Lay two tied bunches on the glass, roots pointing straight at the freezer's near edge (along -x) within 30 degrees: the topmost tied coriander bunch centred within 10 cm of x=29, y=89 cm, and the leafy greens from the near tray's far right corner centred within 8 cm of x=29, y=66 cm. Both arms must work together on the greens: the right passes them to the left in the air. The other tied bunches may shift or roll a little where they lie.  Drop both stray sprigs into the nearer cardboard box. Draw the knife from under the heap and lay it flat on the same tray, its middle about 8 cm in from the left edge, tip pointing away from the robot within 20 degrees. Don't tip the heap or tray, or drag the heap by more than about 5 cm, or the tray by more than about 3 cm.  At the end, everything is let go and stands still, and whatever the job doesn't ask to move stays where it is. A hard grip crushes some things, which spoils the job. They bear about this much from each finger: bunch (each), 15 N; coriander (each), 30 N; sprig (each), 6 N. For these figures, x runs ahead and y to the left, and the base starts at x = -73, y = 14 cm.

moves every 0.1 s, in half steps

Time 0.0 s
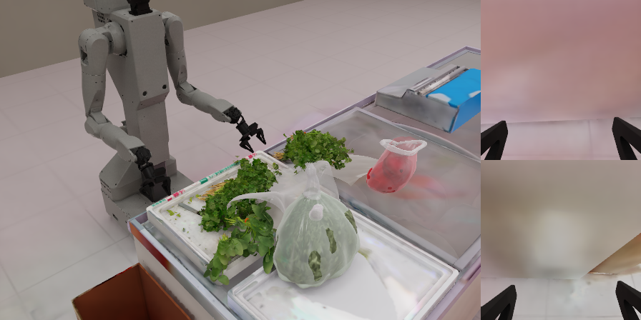C535 R409802615546559434427483434089e314774734 L522800717561558446427517434089e412774823 E500544

R499482510501498501500 L492480503500500503500
R501468525506494503500 L483460509500500506500
R499436543510488504500 L468426511499500510500
R497420557513486507500 L460408517501498514500
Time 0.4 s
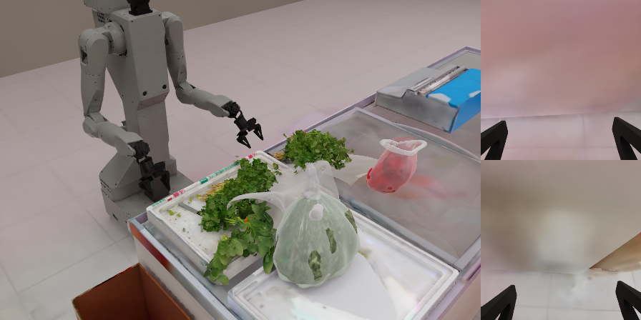C535 R408794619547564439431484430089e310773732 L517791718557562447425513435089e411774824 E500544

R496408564513484507500 L454394520501498514500
R492410565511482502500 L447402525499500513500
R499438543510490504500 L469428513499500510500
R492436541512490511500e319378266 L466420523505502513500e720416666
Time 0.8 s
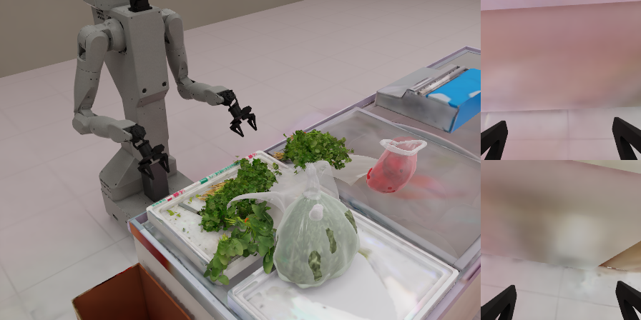C535 R409781629553567447437489423089e299767726 L509777718553564444425505434089e415769830 E500544

R489420550516486515500e320354223 L462396538508500515500e742408662
R486386569519482518500e328322202 L439370539509500522500e752392652
R480356590524476522500e335284189 L417340541508502529500e752372636
R471374588525478523500e351286215 L421362542511504526500e732370620
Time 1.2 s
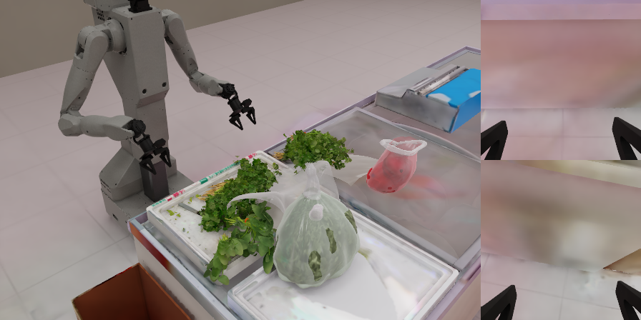C535 R411772631556567451440491420089e289760709 L507767719551565443426499433089e432764842 E500544

R461364605528474528500e362252224 L412350552516504530500e686372596
R453390598527478530500e376258254 L419380550517504526500e648388578
R447374611530474533500e389244274 L410368551511510526500e612384573
R444434573521486530500e402272310 L448438533515506513500e595400557
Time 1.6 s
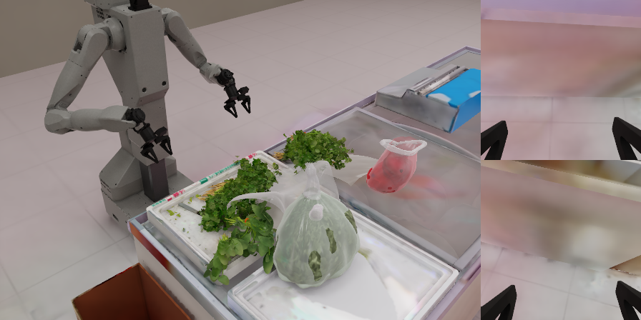C535 R413760637558570458446494416089e281746692 L499752723542571444426492434089e447752850 E500544

R440422583523482532500e415270333 L450428531513504512500e538428532
R439410593525480531500e428272353 L456416530503508511500e586364566
R441428576523484529500e439300377 L476428524503498508500
R450442557515488522500e453334397 L481458509506498505500e758170571
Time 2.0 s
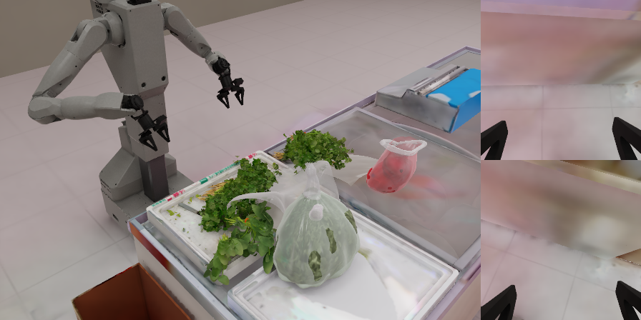C535 R410750646555578468453497412089e274724677 L490743726534575444424488437089e457737857 E500544

R457432559515486519500e468366411 L484432521509494505500e778124554
R467414565516484518500e484396420 L474404528508492510500e767112541
R482388565516482512500e498402422 L467378551509488517500e740098543
R494392551510484507500e506414432 L473380568511484518500e713106546
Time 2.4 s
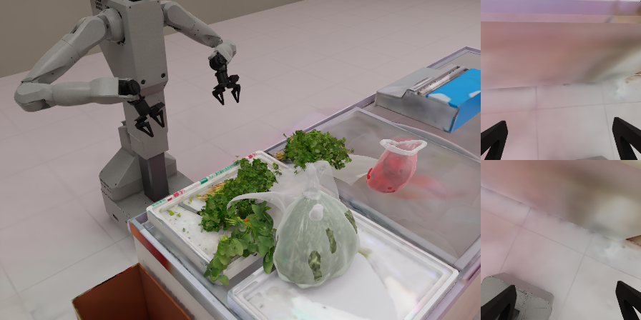C535 R405737659549586483462504408089e271703665 L484735720530575441420486442089e473720857 E500544

R499416537506488503500e507432442 L487390583512480519500e689122551
R497442527504492504500e508454450 L497408595515476519500e667146555
R497452521504492504500e508470459 L502422602515474519500e643168557
R499464518501494501500e508476464 L512424608515470519500e622186563
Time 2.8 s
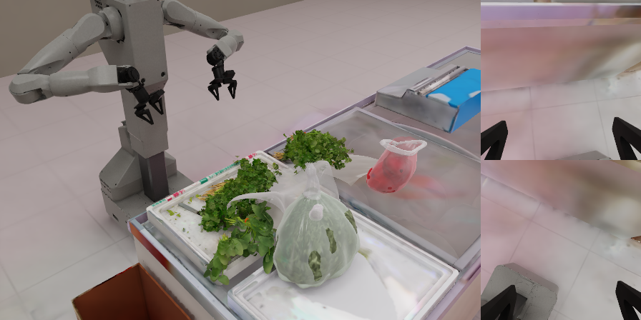C535 R405726663548587488466506406089e272692659 L479729717526575439417484446089e484706855 E500544

R500482508e504484471 L520430611515468519500e605208566
R500490511501496501500e505486474 L530438612515466516500e586230568
R498494517504496501500e505484474 L535446613513466515500e571252571
R500484511503496500500e505484474 L539452609513466515500e558276570
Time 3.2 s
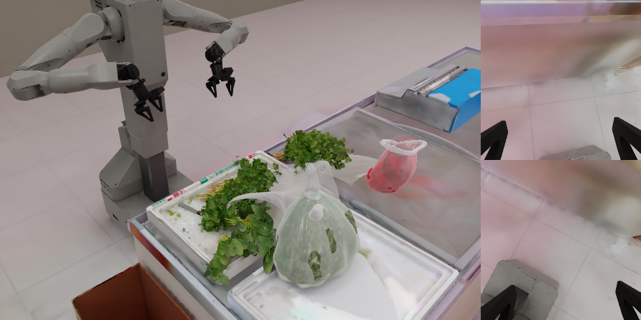C535 R404724665547588490468507406089e272687657 L477726718524577440417484446089e491694855 E500544

R499486510e503484476 L543458604512466514500e545298569
R502486510501498501500e506484476 L544462597510466512500e536320568
R499488516504496501500e505484477 L544466592509468511500e527344563
R502488510e503486479 L543468583506470508500e520364559
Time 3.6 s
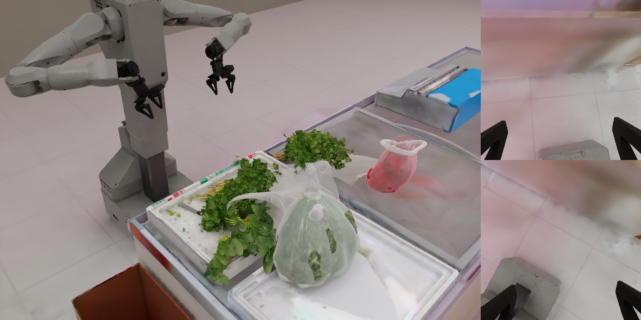C535 R404721666547588492469508405089e272683655 L477724723524579444420483443089e495683857 E500544

R500496503e502494483 L541472573505474507500e514386553
R500502506e502502486 L538474562503476506500e509408546
R499504507e504508487 L532478551502480504500e506430541
R498506509e504508487 L527480538500484503500e504450531
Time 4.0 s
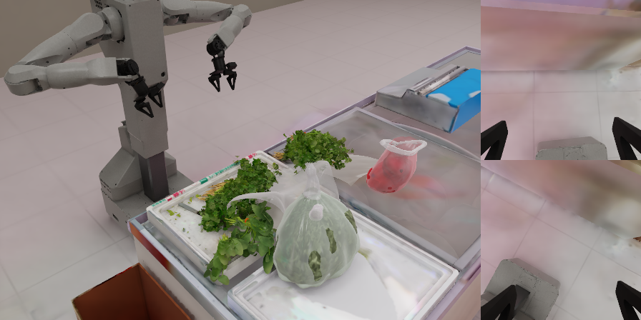C535 R404720666547588491469507405089e272682654 L480723729526581447425482436089e496673861 E500544

R498506509e504508487 L522482526500490500500e504468522
R500506506e504508487 L516486509499494499500
R500504503e504508487 L508492500
R500504503e504508487
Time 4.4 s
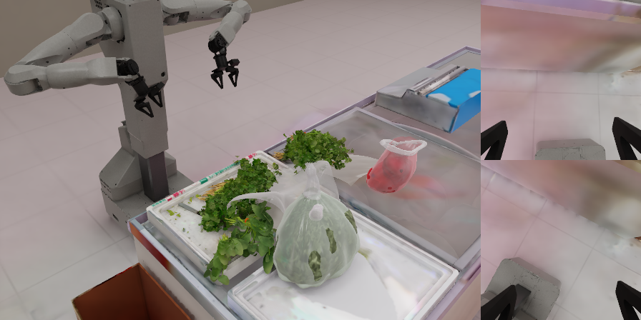C535 R404720666547588492469508405089e272681654 L482720731528581448428482433089e495669864 E500544

R500504503e504508487
Re504508487
R500504500e504508487
R500504500e504508487
Re504508487
Re504508487
Re504508487
R500504500e502508489
R500504500e502508489
R500504500e500490494
R500506500e500476492
R501498496e501466487
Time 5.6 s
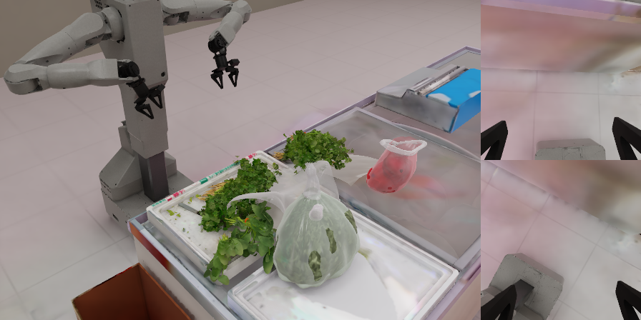C535 R404722669546589495470510405089e272679654 L482720731528581448428482433089e495669864 E500544

R504486487e501464487
R502492491e501464487
R500506500e502464489
R499506501e502464489
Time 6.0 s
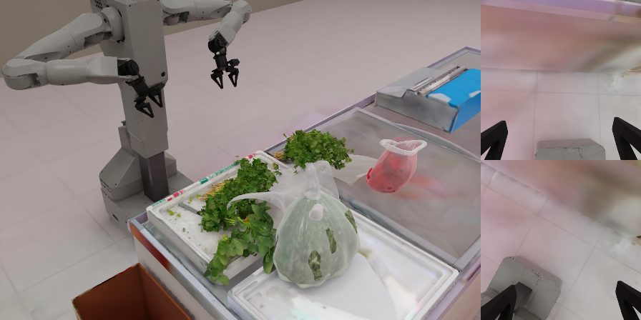C535 R404721668546588493470509405089e272674652 L482720731528581448428482433089e495669864 E500544

Re501462490
R500498494e501462490
R498502496e502464491
R499506499e502466491
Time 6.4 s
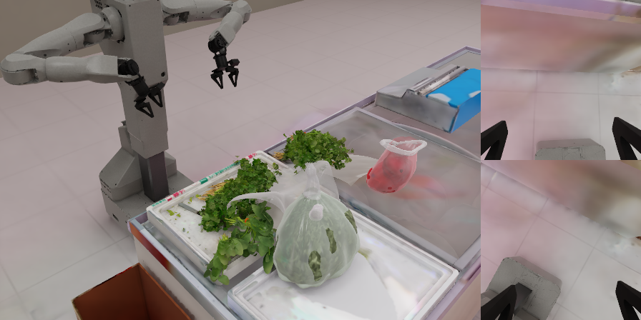C535 R404720667547588493470508405089e273668651 L482720731528581448428482433089e495669864 E500544

Re505466491
Re504464493
Re504464493
Re504464493
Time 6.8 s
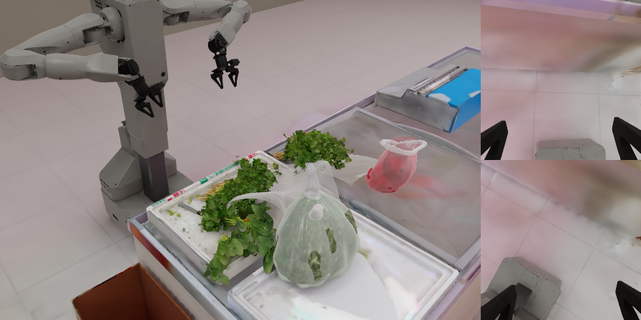C535 R405720667547588493470508405089e273663649 L482720731528581448428482433089e495669864 E500544

Re505464494
Re507464493
Re510444493
Re510444493
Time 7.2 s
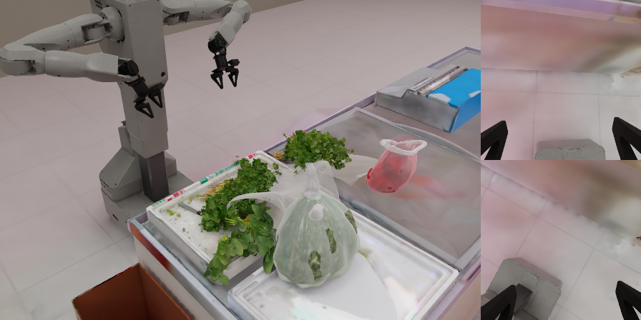C535 R404721667547588493470509405089e273657649 L482721731528581448428482433089e495668864 E500544

Re511444494
R499494501e508446497 L501492499
R492508506e508448497 L501492499
R492510506e510450498
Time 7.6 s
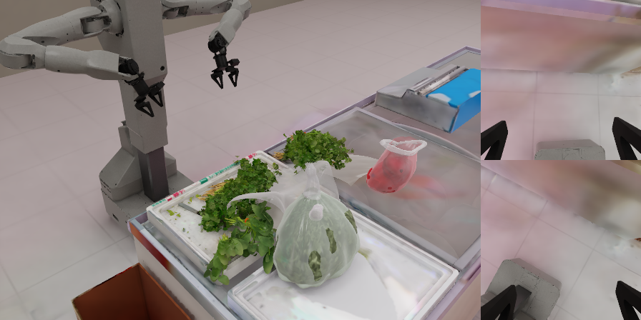C535 R405719667548588492470508405089e275650648 L482720731528581448428482433089e495662863 E500544

R494506503e511454497 L497504503
R497504503e511456497
R497506503e513458498
R497508503e513460498
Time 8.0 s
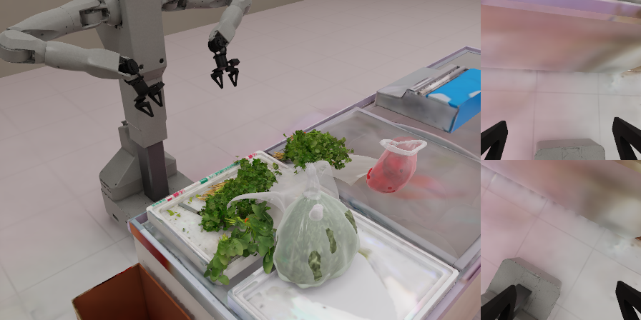C535 R404719667547588493469508405089e277643648 L482720731528581448428482433089e494656863 E500544

R499506501e513460498 L497504500
R499504501e513460498 L499504501
R499504501e514462499 L499504501
R499506501e514462499 L499504501
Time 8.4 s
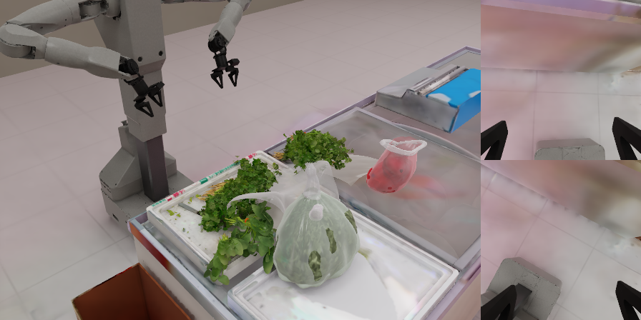C535 R404719666547588493469508405089e278637647 L482720731528581448428482433089e494649861 E500544

R499506501e515466498 L499504501
R499506501e514468499 L497504500
R499506501e514472499 L500506500
R500506500e514474499 L499508501
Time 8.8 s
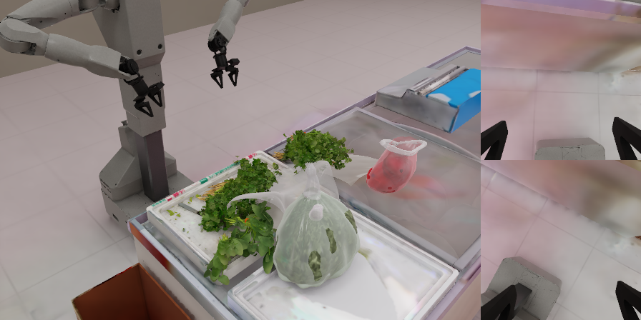C535 R404719667547588493469508405089e280632647 L482719731528581448428482433089e494644860 E500544

R500506500e514476499 L500508500
R500506500e514474499 L499508501
Re511476500
Re511478500
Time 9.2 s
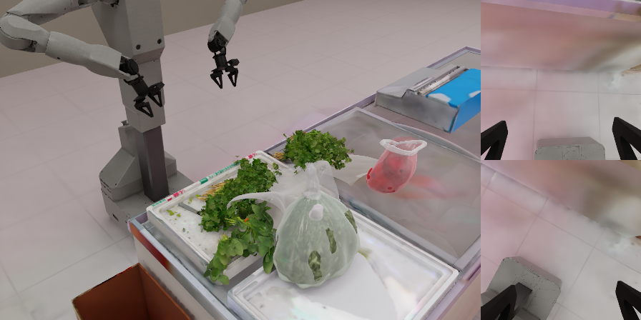C535 R404719667547588493470508405089e282629647 L482720731527581448428482433089e493640859 E500544

R501504499e511482500 L501504499
R499506501e511482500 L500506503
Re510482501 L499504501
Re510482501
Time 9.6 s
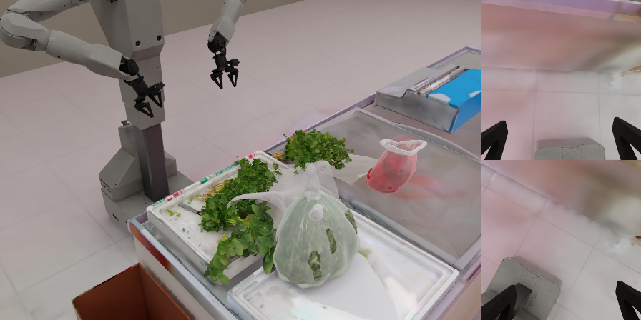C535 R404720667547588493470508405089e283626647 L482720731528581448428482433089e493638858 E500544

hold
hold
hold
L501504501
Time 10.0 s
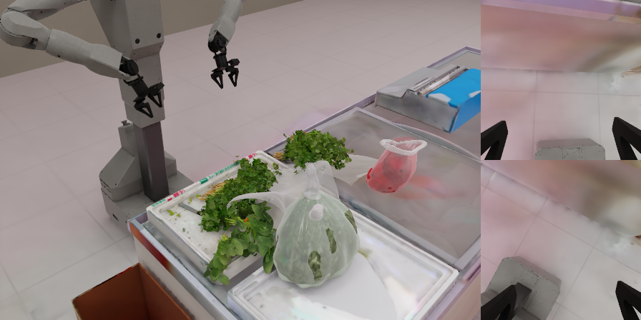C535 R404720667547588493469508405089e283625647 L482720731528581448428482433089e493636857 E500544

L499504501
B505502500
B509504500
B514506500
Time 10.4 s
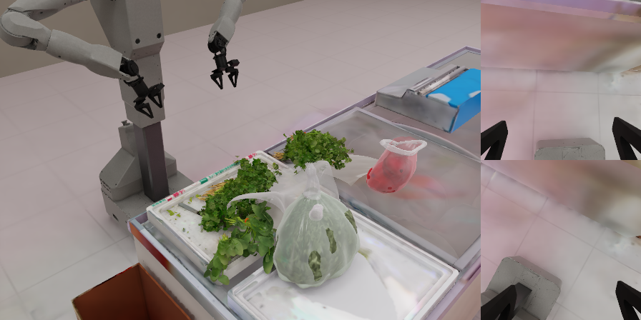C535 R404721667547588493470508405089e284625647 L482721731528581448428482433089e494636857 E500544

B517508500
L501496499 B519509500
B519509500
L500496500 B519509499
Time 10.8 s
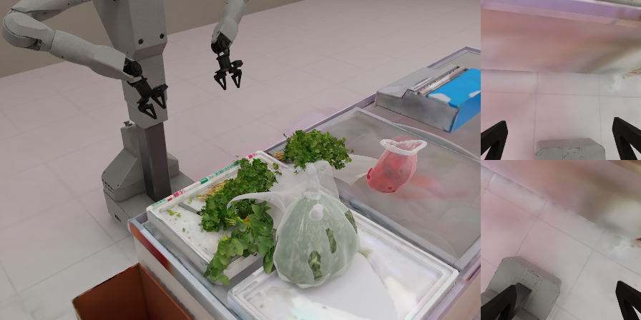C535 R409721665547588493470508405089e288625645 L487721729528581448428482433089e498637855 E500544

B519509499
B518509500
B518510500
B518510500
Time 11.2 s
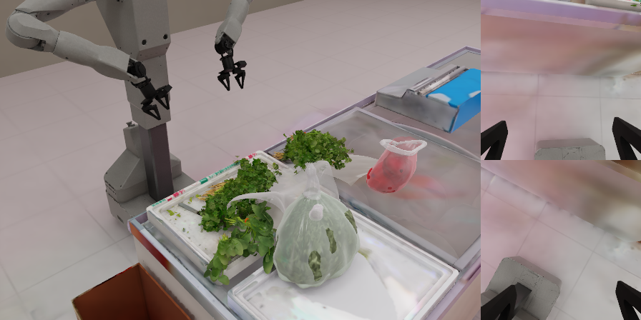C535 R413721663547588493470508405089e293625643 L491721727528581448428482433089e502637853 E500544

B518510500
B519509500
R500496500 B519509499
B519509499
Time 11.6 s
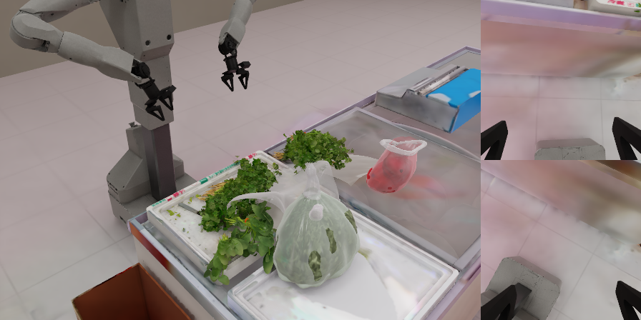C535 R418721661547588493470508405089e297625641 L496721725528581448428482433089e507637851 E500544

B519509500
B518509500
B518509500
B518510499
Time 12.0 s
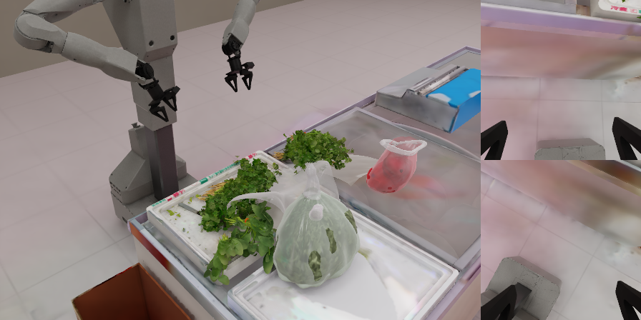C535 R422721659547588493469508405089e302625639 L500721723528581448428482433089e511637849 E500544

B518510499
B519510500
B519510500
B519509500
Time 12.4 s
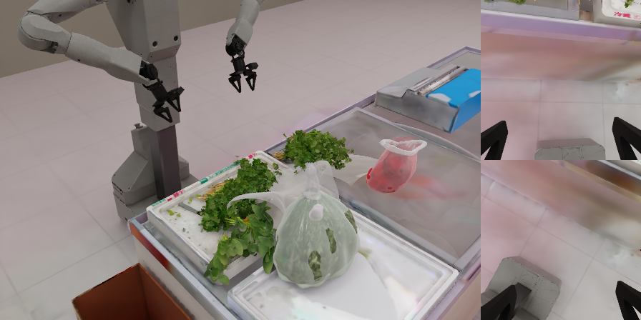C535 R427721657547588493469508405089e306625638 L505721721528581448428482433089e516637847 E500544

B519509499
B519509499
B518509500
B518509500
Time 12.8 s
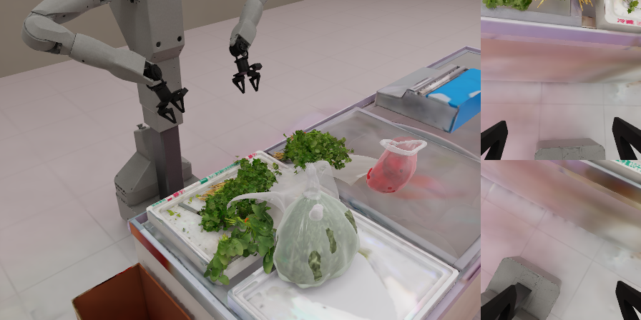C535 R431721655547588493469508405089e311625636 L509721719528581448427482434089e521637845 E500544

L501496499 B518510500
B518510500
B519510499
B519509499
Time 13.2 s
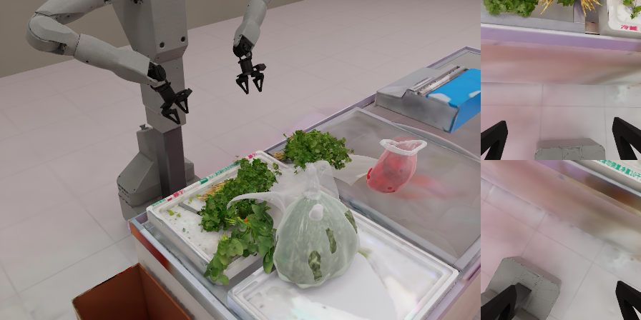C535 R435721653547588493469508405089e315625634 L514721718528581448427482434089e525637843 E500544

B519509500
B519509500
B519509500
B519510500
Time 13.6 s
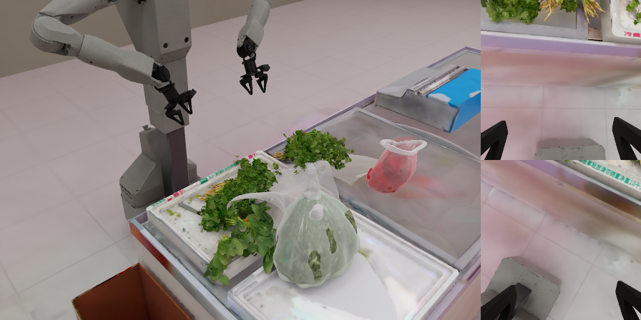C535 R440721651547588493469508405089e320625632 L518721716528581448427482434089e530637841 E500544

B518510499
B518510499
B518509500
B518509500
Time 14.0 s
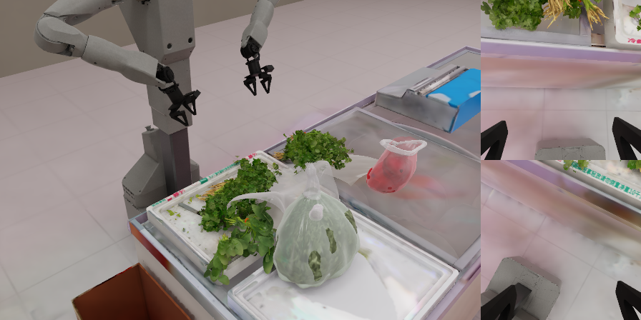C535 R444721650547588493469508405089e324625630 L523721714528581448427482434089e534637839 E500544

B519509500
B519509500
B519510500
B519510500
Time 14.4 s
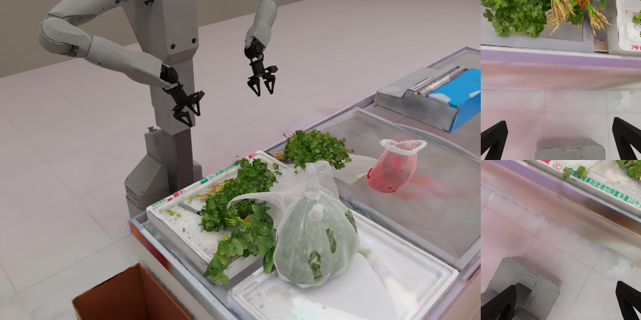C535 R449721648547588493469508405089e328625628 L528721712528581448427482434089e539637837 E500544

B519510499
B518509499
B518509500
B518509500
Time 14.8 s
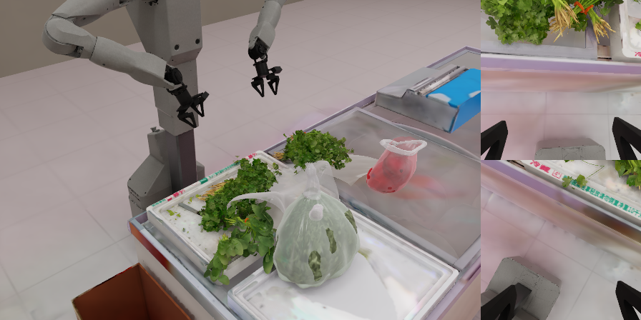C535 R453721646547588493469508405089e333625627 L532721710527581448427482434089e543637835 E500544

B518509500
B519510500
B519510499
B519510499
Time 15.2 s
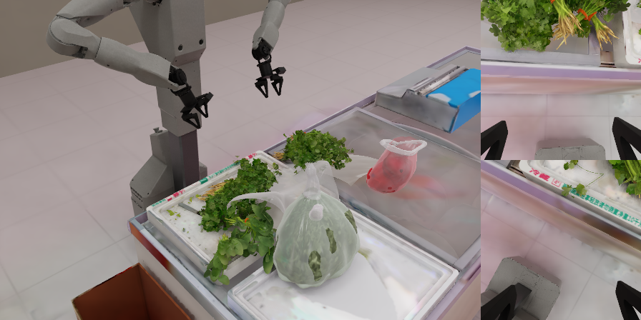C535 R458721644547588493469508405089e337625625 L536721708527581448427482434089e548637834 E500544

B519509500
B519509500
B518509499
B518509500
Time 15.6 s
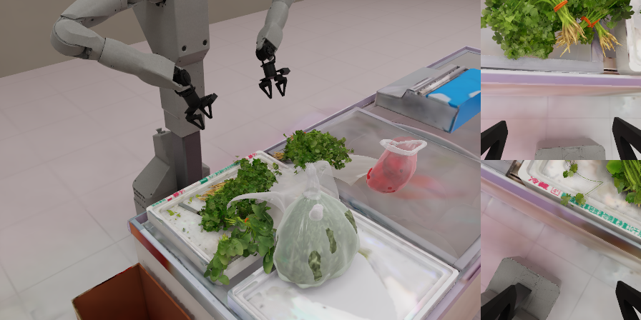C535 R462721642547588492469508405089e342625623 L541721706527581448427482434089e553637831 E500544

B518510500
B519510499
B519510500
B519509500
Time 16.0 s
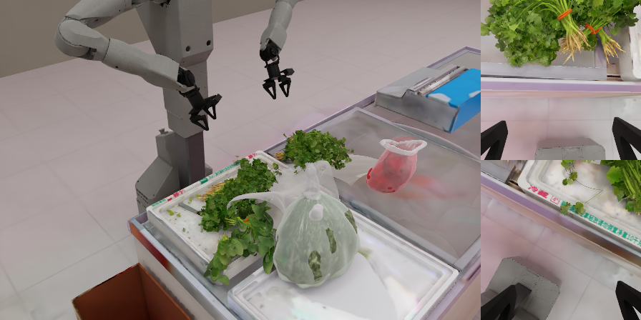C535 R467721640547588492469508405089e346625621 L546721704527581448427482434089e557637830 E500544

B519509499
B518509500
B518509500
B518509499
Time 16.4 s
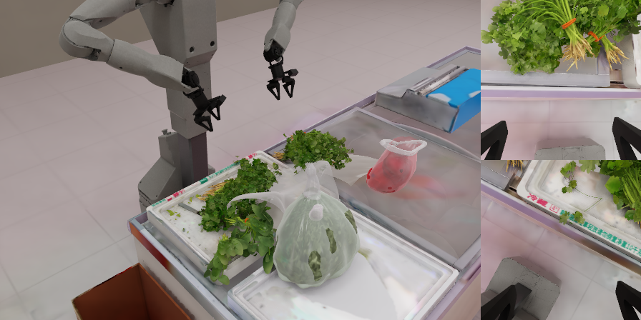C535 R471721638547588492469508405089e351625619 L550721702527581448427482434089e562637828 E500544

B519509500
B519510500
B519510499
B519510499
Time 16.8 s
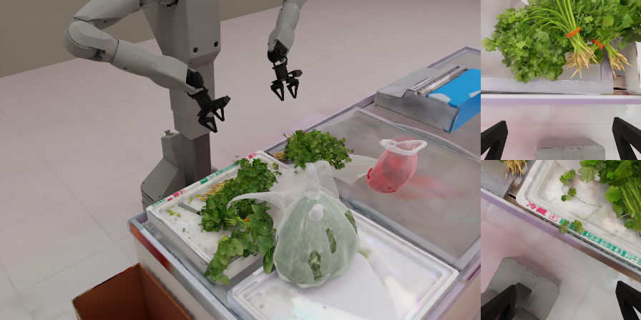C535 R476721636547588492469508405089e355625617 L554721700527581448427482434089e566637826 E500544

B518510500
B518509500
B518509500
B519509500
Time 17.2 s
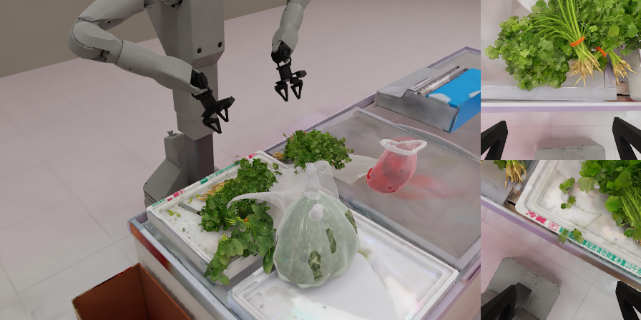C535 R480721634547588492469508405089e360625616 L559721698527581448427482434089e571637824 E500544

B519509499
B519510499
B519510500
B518510500
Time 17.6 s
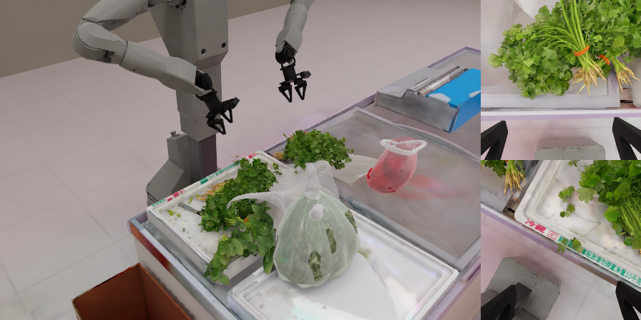C535 R485721632547588492469508405089e364625614 L563721696527581448427482434089e575637822 E500544

B518509500
B518509500
B519509499
B519509499
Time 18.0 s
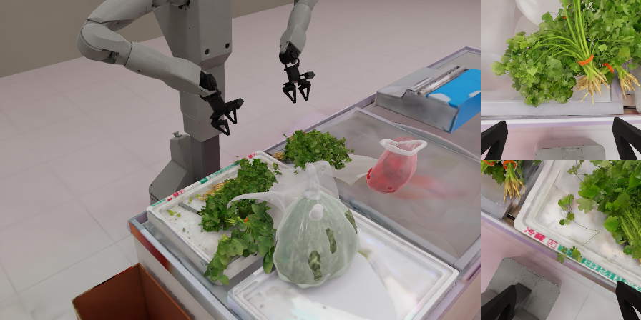C535 R489721630547588492469508405089e368625612 L568721694527581448427482434089e580637820 E500544

B519510500
B519510500
B518510500
B518509500
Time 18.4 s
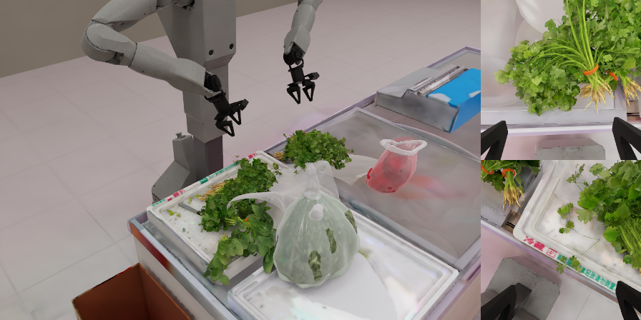C535 R493721629547588492469508405089e373625610 L572721692527581448427482434089e585637818 E500544

B518509499
B518509499
B519509500
B519509500
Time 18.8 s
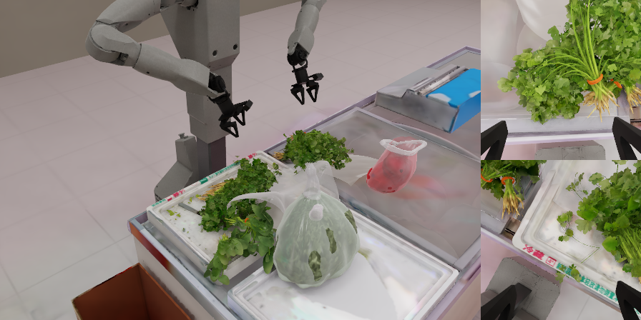C535 R498721627547588492469508405089e377625608 L577721690527581448427482434089e589637816 E500544

B519509499
B514508500
B509506500
B505504500
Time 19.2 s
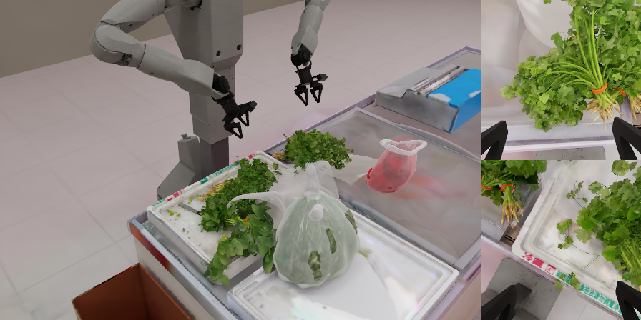C535 R501721625547588492469508405089e381626607 L580721689527581448427482434089e593637814 E500544

hold
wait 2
R510508501499498507495 L488508492500494500500
R518518500496496513495 L478518486499488501500
R540534503494494524493 L460532475497484503495
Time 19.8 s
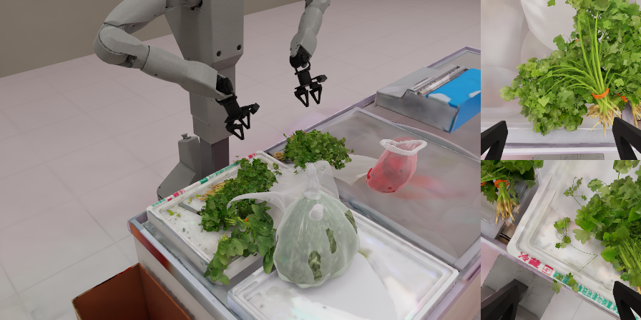C535 R503724625541591491469505405084e386628606 L580723687531580449431482430088e593640811 E500544

R551544509493492532493e597562490 L450540472497480506495
R561552509492490536493e610576497 L450542472497478506493
R563562514494490540493e621584506 L450540472496480507500
R539558522498490533493e591568509 L468524482499488504500
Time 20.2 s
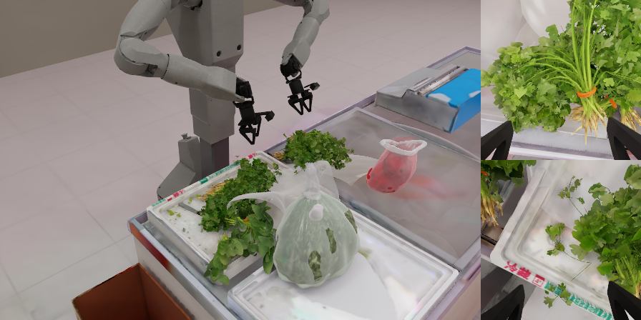C535 R512731623523597487473493404073e403637604 L571730681535580451442478422080e591650802 E500544

R541558526499490531493e597560512 L471524485499488504500
R546558517496492531493 L471528482499484504500
R540540506496494523493 L476526484500486503500
R540542503497494516493 L461528478499486504495
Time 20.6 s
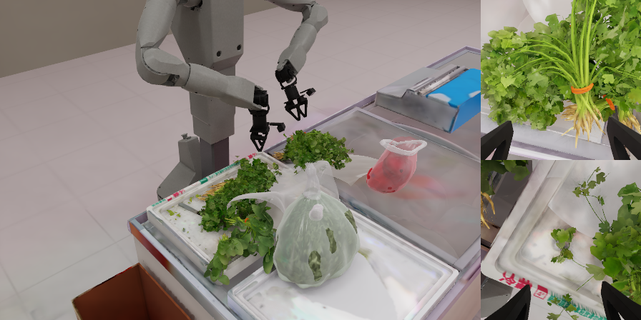C535 R520742626506599486480487403062e420646606 L567735679538580454450477417079e589655796 E500544

R533546502498494514493 L465526479496484504495e529476413
R518544492496498513493 L478520477497484503494e532470410
R511536497498498509493 L485510463494482500493e529472399
R506530503500498506493 L482506457493484499495e520478403
